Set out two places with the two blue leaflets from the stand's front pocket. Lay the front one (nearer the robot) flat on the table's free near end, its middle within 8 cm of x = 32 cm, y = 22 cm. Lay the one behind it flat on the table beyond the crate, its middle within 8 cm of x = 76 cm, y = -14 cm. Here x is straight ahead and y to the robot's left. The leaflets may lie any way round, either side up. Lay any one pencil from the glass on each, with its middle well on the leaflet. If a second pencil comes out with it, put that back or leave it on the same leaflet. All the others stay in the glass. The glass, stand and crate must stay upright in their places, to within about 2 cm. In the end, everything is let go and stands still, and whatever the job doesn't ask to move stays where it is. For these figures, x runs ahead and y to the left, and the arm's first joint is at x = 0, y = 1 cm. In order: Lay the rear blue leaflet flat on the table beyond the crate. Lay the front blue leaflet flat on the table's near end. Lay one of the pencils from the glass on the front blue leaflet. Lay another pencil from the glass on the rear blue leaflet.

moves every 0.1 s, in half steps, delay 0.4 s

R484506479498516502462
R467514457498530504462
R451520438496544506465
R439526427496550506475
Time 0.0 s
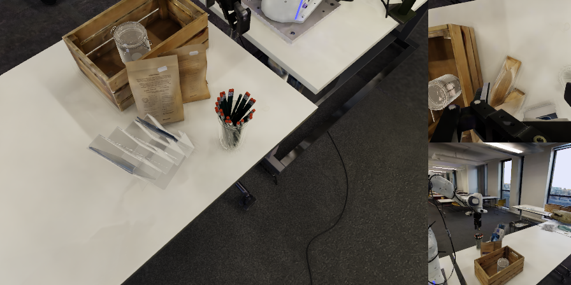C563 R504637389497597523559520422088e563536472

R434530421496552506485
R434530419498554506495
R434528417498554506500
R434526415498554506500
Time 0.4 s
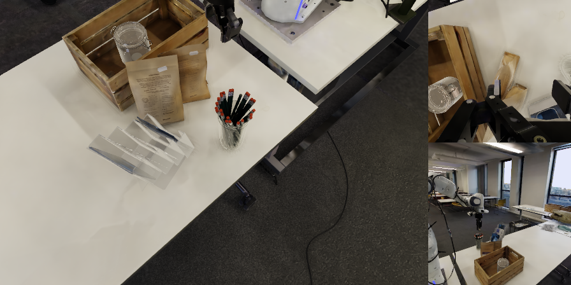C563 R500639383499598521545519413055e559536468

R433526412498554506500
R433528412498554506500
R449520436498538506500
R449522436500538504500
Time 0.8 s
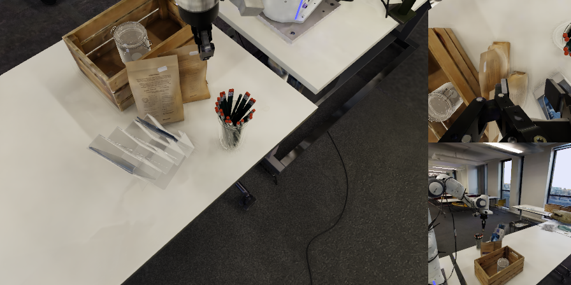C563 R493642374501598519523518404049e549538460

R445522434500540506500
R452516444500534504500
R451520440500534504500
R453522440500534504500
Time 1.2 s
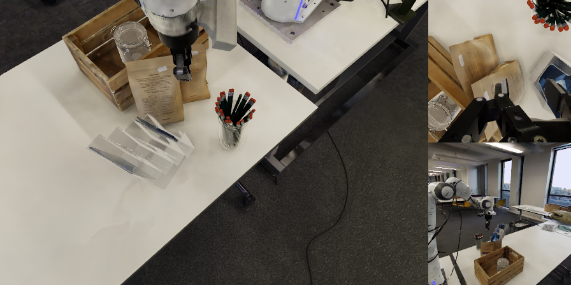C563 R485646363504598517499517401049e539542452

R454520442500534504500
R465516457502524502500
R471514462502520502500
R474510468504520502500
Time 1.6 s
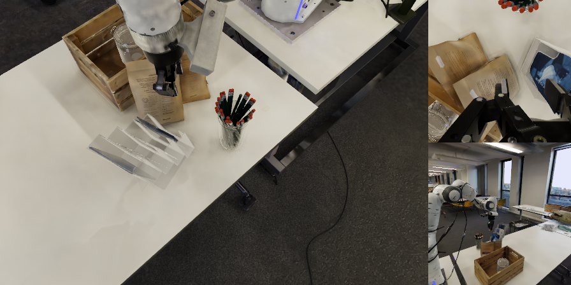C563 R478649354505599514480515403049e532546445

R476506470504518502500
R478506474504516502500
R482506479504514502500
R483504483504514502500
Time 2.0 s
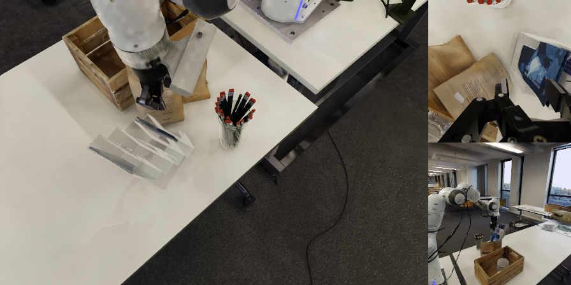C563 R474652348506599512469514406049e527551440

R485504487504512502500
R485504487504512502500
R485504489506510502500
R489502493506508502500
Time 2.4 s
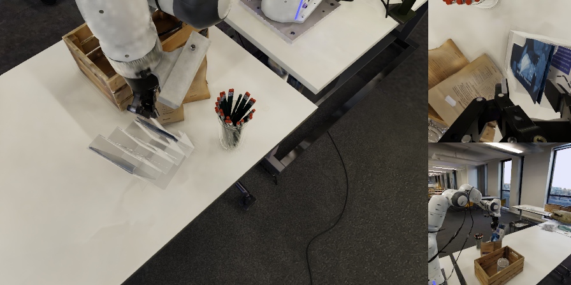C563 R472653345507599511463513408049e525553438

R492500495506506502500
R496498500504504502500
R496496502
R498496504
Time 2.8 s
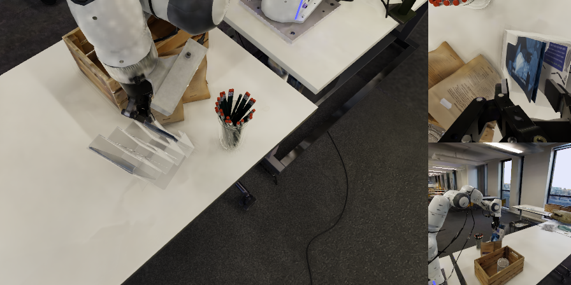C563 R470654342507599511459513410049e524555436

R498496504
R498498504
hold
hold
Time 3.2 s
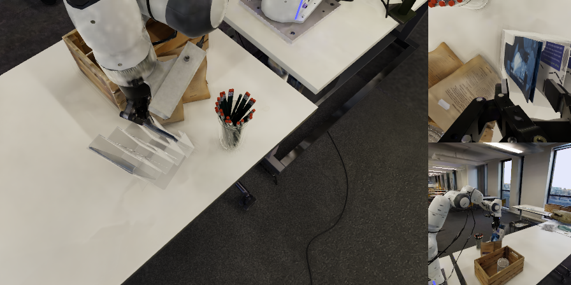C563 R469654342507599511458513410049e523556435

hold
hold
hold
hold
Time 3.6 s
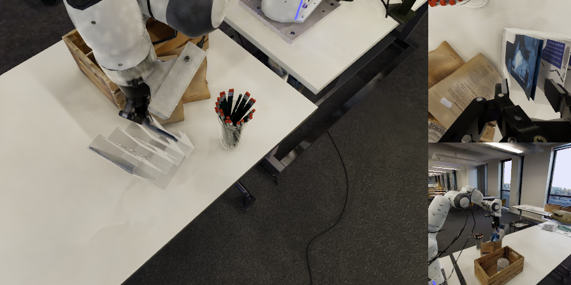C563 R469654342506599512457514411049e523556435

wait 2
R500522496502504498500
R501542492504508496500
R499554490506510496500
R499554488506508496500
R499546492504506498500
R498536496
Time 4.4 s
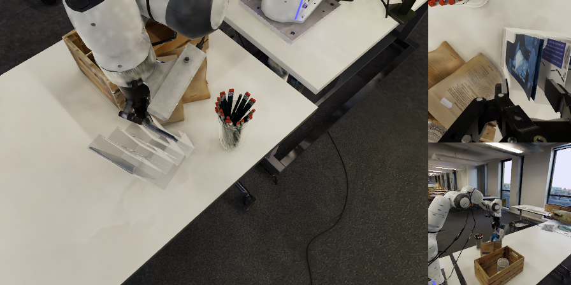C563 R469656342506599513456515412049e523557434

R498526498
R498520498
R498518498
R498518496
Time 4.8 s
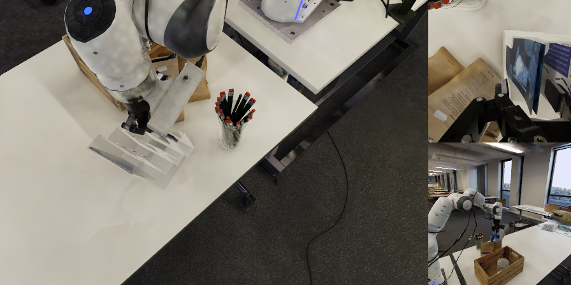C563 R470664342509598516453519414049e520560431

R498520498
R500520498
R500516498
R500510498
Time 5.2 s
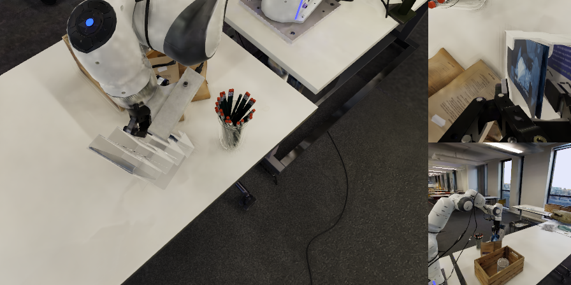C563 R470666342509598517453520414049e520562430

R500506500
hold
hold
hold
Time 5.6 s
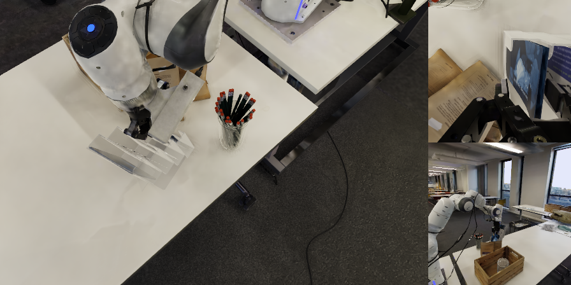C563 R470668342509598517453520414049e519562430

R502504502
R504502504
R504498504
R502494506
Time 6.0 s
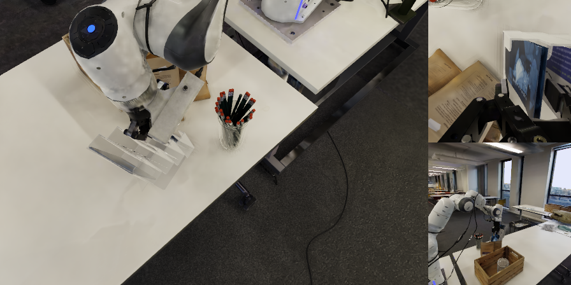C563 R469669341509598516453519414049e519562430

R502492504
R502492504
R502494504
hold
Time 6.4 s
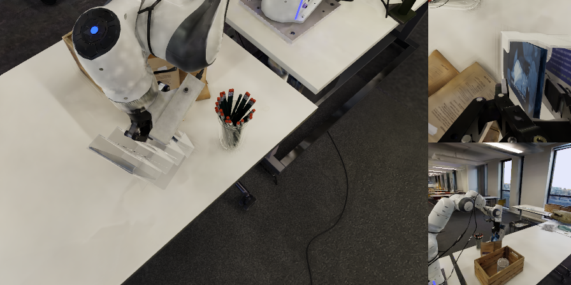C563 R469670341509598516453518414049e519562430

hold
hold
hold
hold
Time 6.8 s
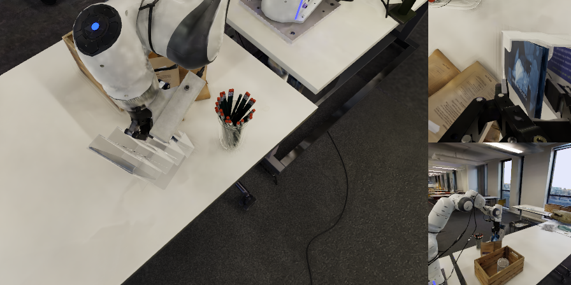C563 R470669342508598516453518414049e520561430

hold
R500502498500500500460
R500502498500500500460
R500502498500500500460
R500502498500500500464
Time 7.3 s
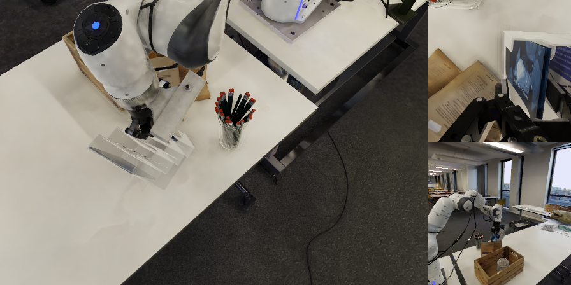C563 R470669342508598516453518414049e520561430

R500502498500500500474
R500502498500500500483
R500502498500500500493
hold
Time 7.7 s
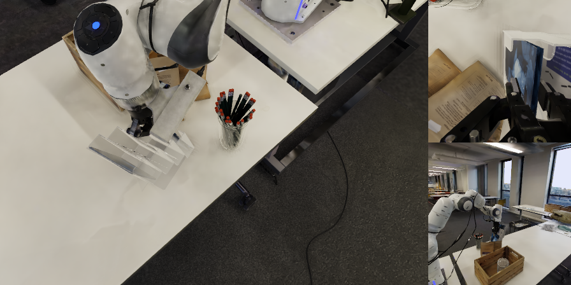C563 R470669342508598516453518414016e520561430

hold
hold
hold
hold
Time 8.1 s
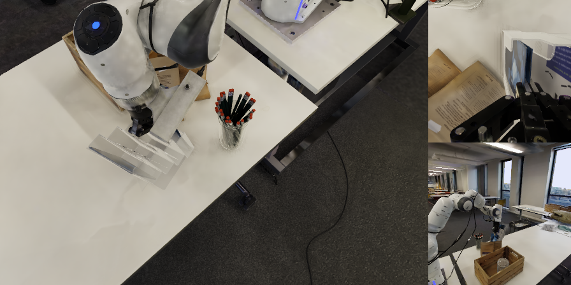C563 R470669342508598516452518414002e520561430

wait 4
R498482496
R497464492
R495442490
R495422488
R495408490
R497402492
R496400494
R498402494
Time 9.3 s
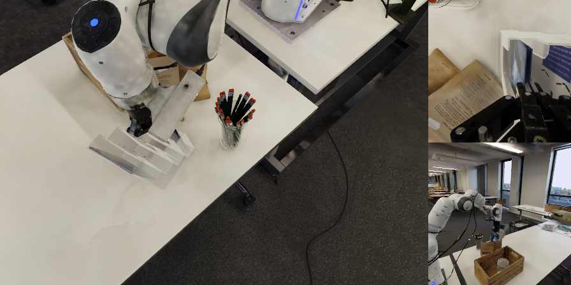C563 R469665340507599515452517414001e520561430

R498404494
R498406494500500494499
R500404494500500494499
R500400496498498494499
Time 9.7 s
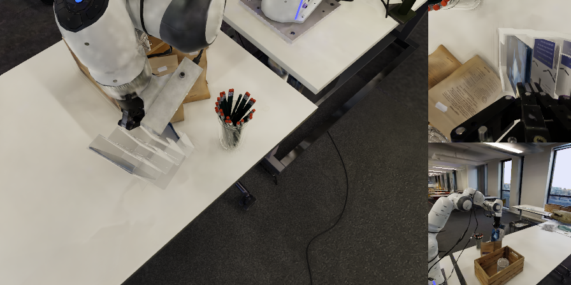C563 R467655338506599515452516414001e521560430

R504390500496498496499
R510382505494498496499
R515372513492498497499
R521364520490496499499
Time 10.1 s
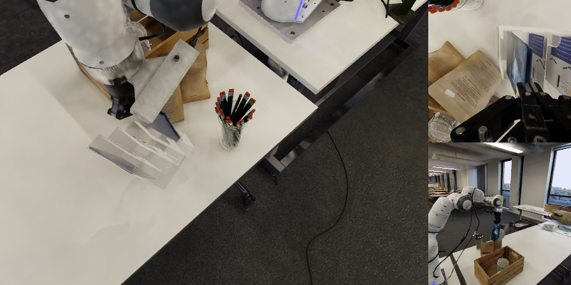C563 R466641337506599515451516414001e522560431

R521398520492496497499
R519434520494496494499
R517468515497496492499
R513490513499494490499
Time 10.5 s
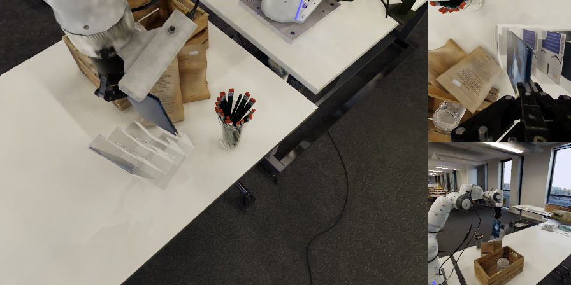C563 R465625336503599512450512414001e524558432

R511496513501494490499
R509494513501494492499
R507494511498496494499
R503492508
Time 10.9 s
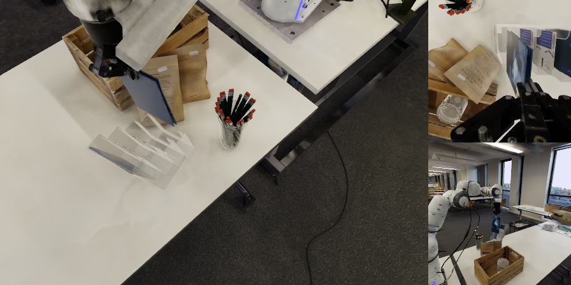C563 R467618337502600509450509414001e526555434

R504492506
R506494506
R506494502
R506498502
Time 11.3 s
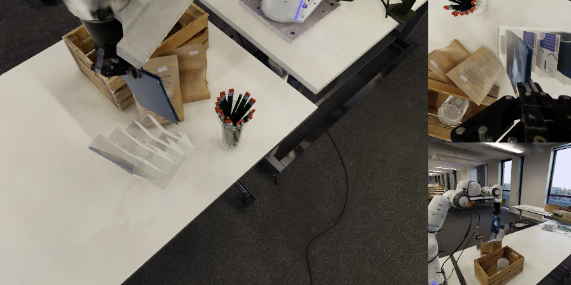C563 R467618338504599509452510413001e526555435

hold
hold
hold
R496502500
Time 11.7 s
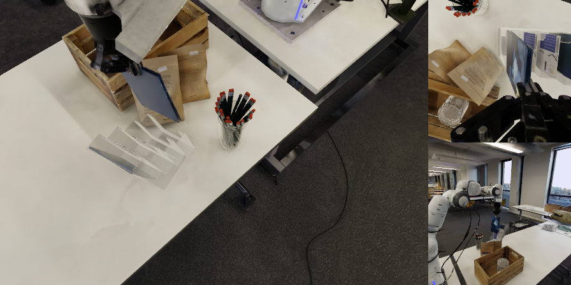C563 R468617338505599509453510413001e526554435

R496500498
R496500498
R496500496
R498500496
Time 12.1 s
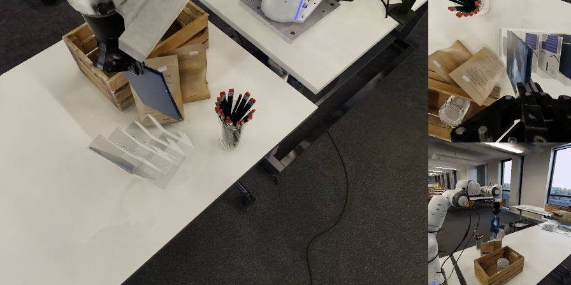C563 R468617339505599509453511413001e526554436

R498500496
R521496514506492504499
R546490534513482509499
R561488547517476511499
R572484560523470516499
R577482570525466516499
R571482572525468516499
R572486574525468516499
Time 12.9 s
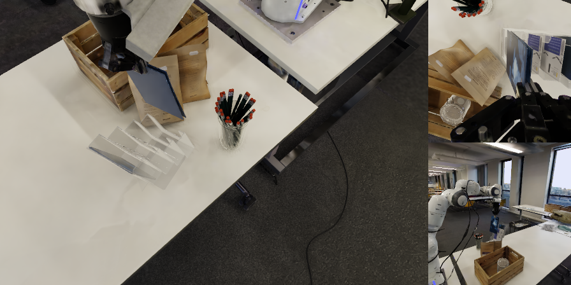C563 R471617340504599511455512411001e528552437

R572488574527466516499
R569492570525468514499
R571496564527468514499
R574500558527468512499
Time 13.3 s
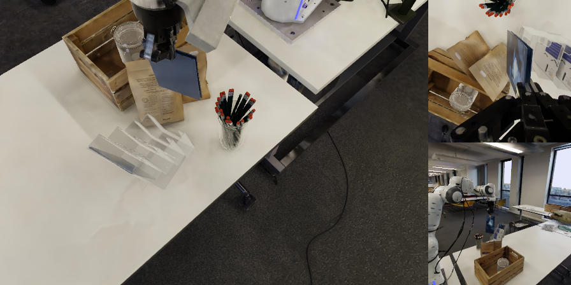C563 R484614348495597522469519407001e537546443

R574502554527468512499
R577508546527468510499
R577512540527468510499
R577514536527470510499
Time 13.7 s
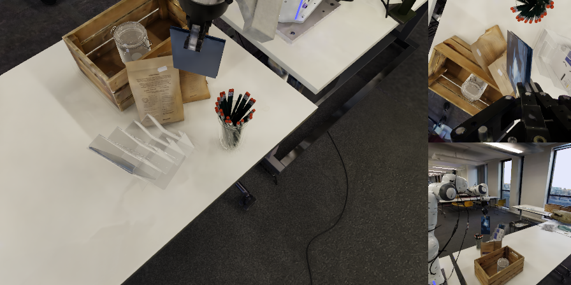C563 R496614356485594532481529406001e544542448

R554508526521476508499
R553510520521478508499
R555514516522478506499
R565520513524476506499
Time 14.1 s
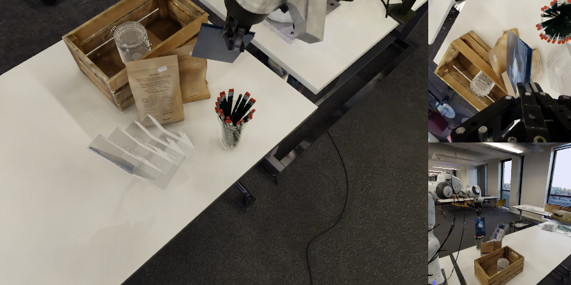C563 R510618362477589540493540409001e549540450

R554516508522480506499
R552526504524480506499
R552536500524480506499
R556548498528478504499
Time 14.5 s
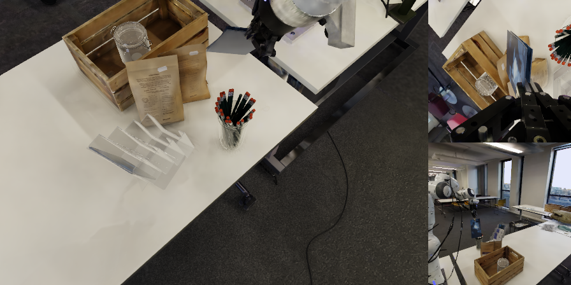C563 R520621365471584546501549413001e552540450

R544542495524482506499
R542548495524482506499
R541556493524484506499
R544564495526482506499
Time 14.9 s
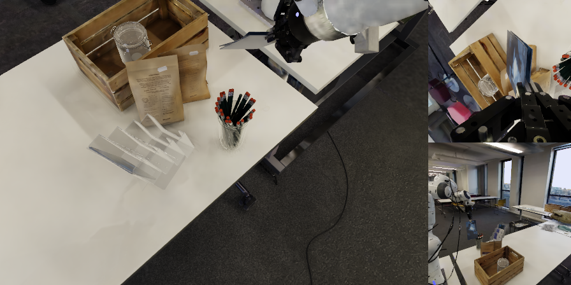C563 R529626368466579551509557418001e553541448

R535552493522486506499
R531560492521486508499
R527566492521486508499
R529574492525484508499
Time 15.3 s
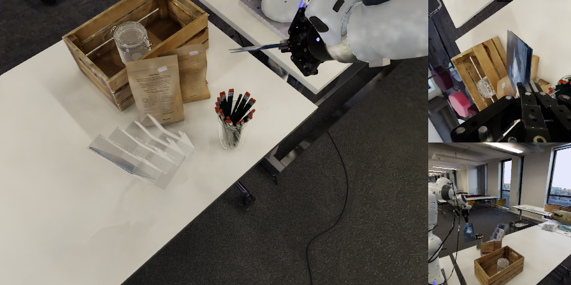C563 R537635370460572557517567428001e553544441

R523562492522488506499
R521568490522488506499
R519572487522488506499
R519578487521486508499
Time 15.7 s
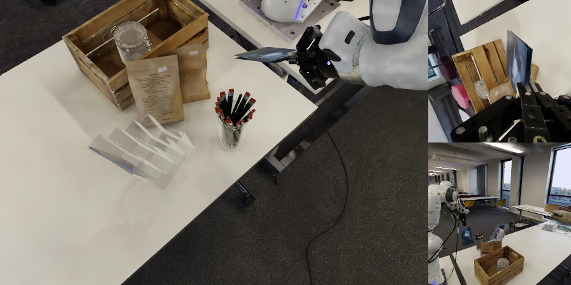C563 R542644371456566560521573435001e553547435

R517564483517488507499
R518570481519488508499
R516572479519488508499
R518582479521488508499
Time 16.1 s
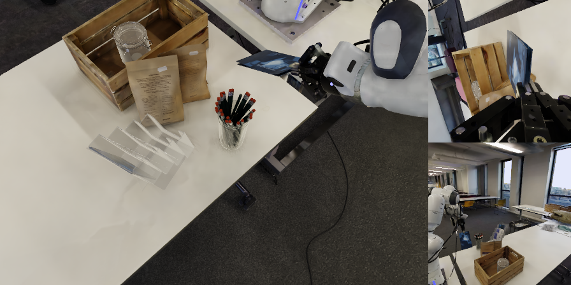C563 R546657373450558564526581447001e552554426

R512562479517492507499
R512568479517492509499
R512572477519492510499
R510572475517492511499
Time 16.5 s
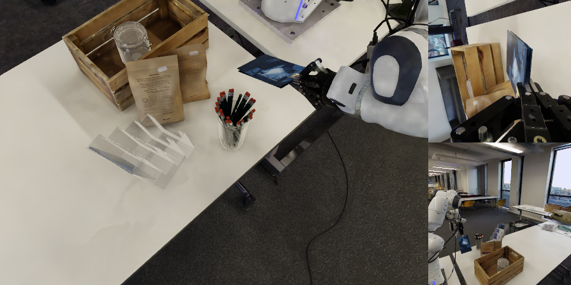C563 R548667375446553566528585455001e552560419

R510576475517494513499
R508574473515494513499
R506568472513496513499
R504550472509498513499
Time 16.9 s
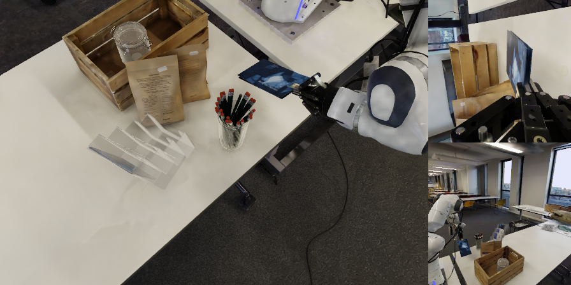C563 R551678376442545567529589465001e554569411

R502540472507500513499
R500532472507500513499
R500528472505500512499
R500526474505498512499
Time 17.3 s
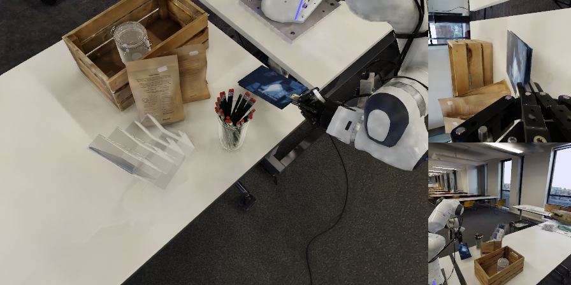C563 R552688375439540569528592472001e556578405

R500526476503498512499
R500524478503498512499
R500524478503498512499
R498522480503498512499
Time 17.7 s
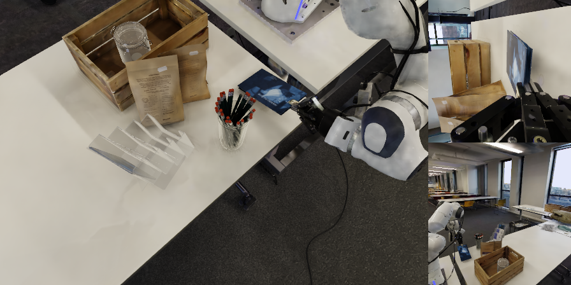C563 R552692375439537570527593475001e557584402

R498518480503500512499
R498514480501500510499
R498512480501500510499
R497510482499498508499
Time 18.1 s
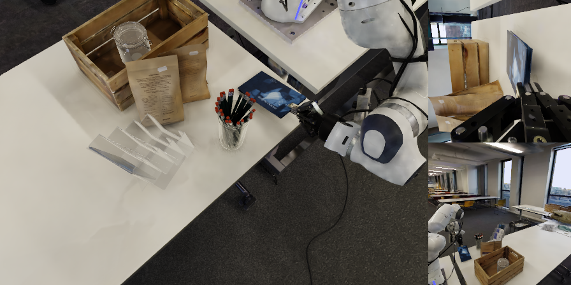C563 R553695374438534571525594476001e558588400

R497510482499498508499
R497508482499498508499
R499508484499498508499
R501506486
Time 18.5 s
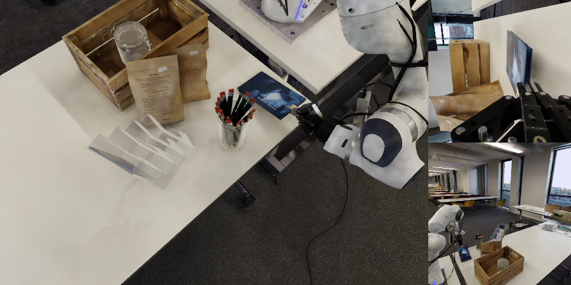C563 R553696374438533571524594478001e559590399

R501504490
R500500494
hold
hold
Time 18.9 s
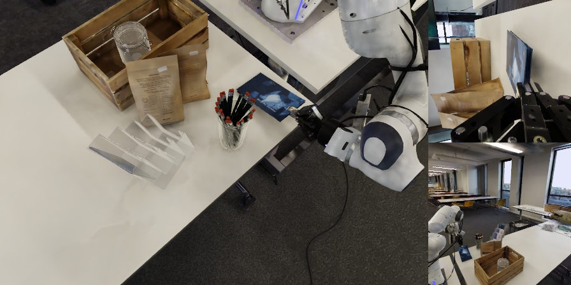C563 R552697372436530571521595478001e561593399

hold
R500498504
R500498504
R500498504
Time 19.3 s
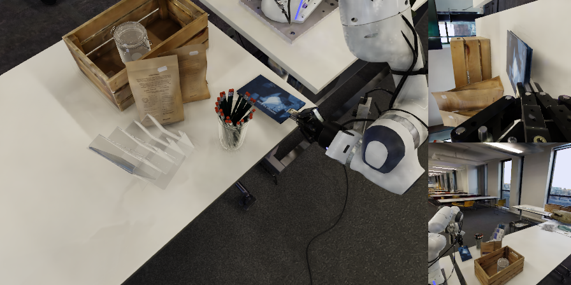C563 R552698371436530571520595478001e561594398

R500498504
R500498504
R500498504
R495482508500500498514
R491468511500500498513
R491460513500500498511
R491456513
R502462506
